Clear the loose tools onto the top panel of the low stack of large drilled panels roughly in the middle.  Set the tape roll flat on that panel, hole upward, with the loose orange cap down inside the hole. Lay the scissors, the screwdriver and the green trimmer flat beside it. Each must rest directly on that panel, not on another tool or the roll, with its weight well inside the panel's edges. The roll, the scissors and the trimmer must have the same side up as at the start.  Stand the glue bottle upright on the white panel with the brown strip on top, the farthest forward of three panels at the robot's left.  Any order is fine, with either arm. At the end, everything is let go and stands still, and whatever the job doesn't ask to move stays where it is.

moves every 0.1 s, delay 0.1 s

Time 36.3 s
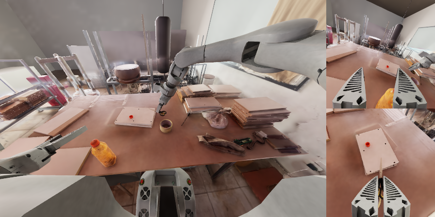C539 R486616385467593516547502588017e574520325 L403583314502534594594468510119e441522164 E500539

R466507502500511500490
R465507502500512500490e465519501
R465508501500513500490e463519499
R466511499499513500490
R466510500500513500490
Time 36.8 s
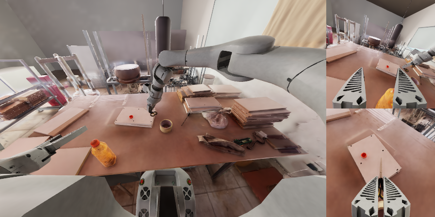C539 R470619387472593523565501576017e558527325 L403583314502534594594468510119e441522164 E500539

R465508502501514501490
R469510501501513501490
R474512501501512501490
R482515500500508501490
R489516499500505501490e486516493
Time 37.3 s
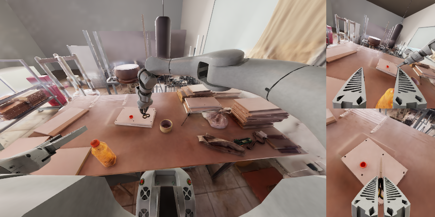C539 R458624388477593530579500561017e544534323 L403583314502534594594468510119e441522164 E500539

R495514500500503500490
R498513500
R499510501
R499508501
R499507502
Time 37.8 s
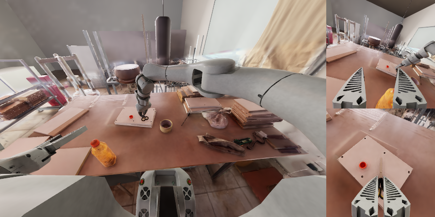C539 R457630388478593530581500559017e541538321 L403583314502534594594468510119e441522164 E500539

R499505502
R500506502
R500506502
R500506502
R499503502500501501515
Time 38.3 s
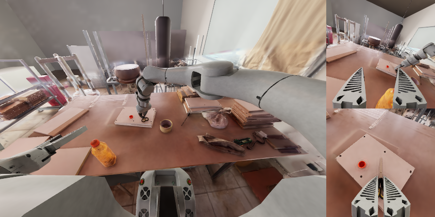C539 R457633388478593530581500559017e541539320 L403583314502534594594468510119e441522164 E500539

R499501502500501501515
R500500502501501500514
R500500502
hold
hold
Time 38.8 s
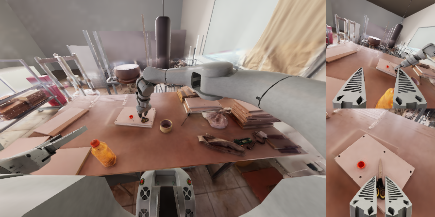C539 R457633388478593530581500558030e541539321 L403583314502534594594468510119e441522164 E500539

hold
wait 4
R501488498
R502475497
R503464499500498500500
R506462499501497498500
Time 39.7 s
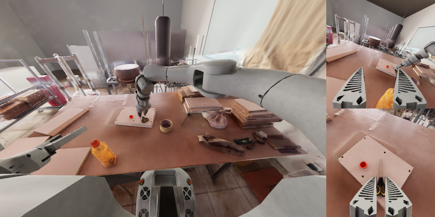C539 R457626387478593530581501558030e543536322 L403583314502534594594468510119e441522164 E500539

R515469497501492495500
R523477495501487493500
R531483496501486492536
R535487495501487492536
R537489494501488492520
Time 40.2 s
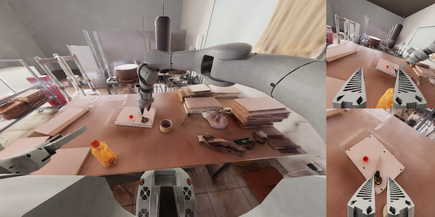C539 R467617383482595526569493572062e549528324 L403583314502534594594468510119e441522164 E500539

R537490494500489493500
R538491495500490494500
R538492494500490494500
R538492494499490494500e524477501
R537492493499490494500e524474500
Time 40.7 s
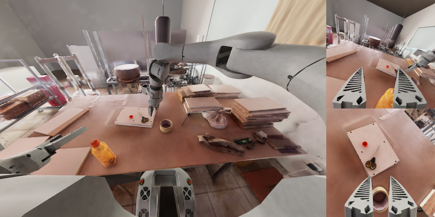C539 R485616377487597521553489584064e561522326 L403583314502534594594468510119e441522164 E500539

R537489497501490495500
R536491495500491495500
R539494493499491495500
R538494493499491495500e525476495
R539494492499492495500e525472493
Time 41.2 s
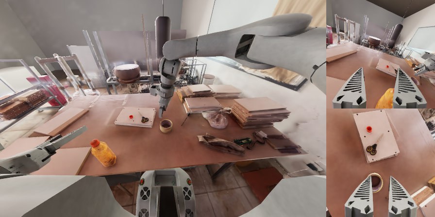C539 R504615372493598516537488592064e573514325 L403583314502534594594468510119e441522164 E500539

R533488498501492496500
R533490497501492497500
R534494494500492497500
R534494493499493497500e523475487
R534494494499493497500e521472486
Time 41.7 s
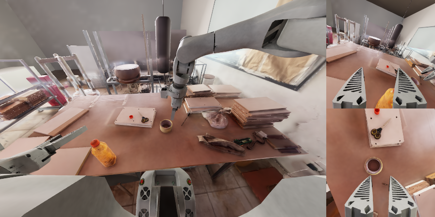C539 R521614367497599512524489597064e585505320 L403583314502534594594468510119e441522164 E500539

R531489498501492497500
R531491496501493497500
R532493494500493497500
R533494493500493497500
R533494493500494497500
